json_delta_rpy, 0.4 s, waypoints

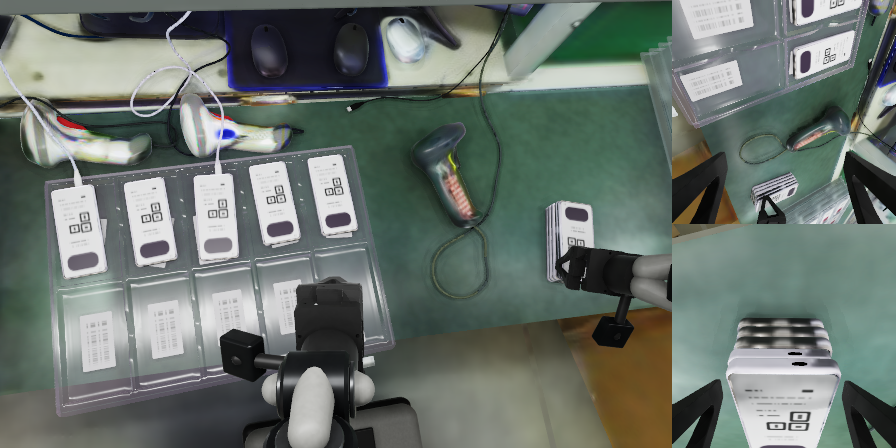R 452 -375 57, 25 -6 -97, 25 97 0, 75. L 428 76 216, 48 -27 -84, 87 -1 50, 75. Camera 400 165 772, 23 -18 -96, -15 -98 15

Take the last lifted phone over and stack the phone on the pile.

{"right": {"position": {"x": -11.4, "y": -6.8, "z": 53.7}, "rotation": {"roll": -0.1, "pitch": 0.1, "yaw": 0.0}, "grip": 0.85}, "left": {"grip": 0.84}}
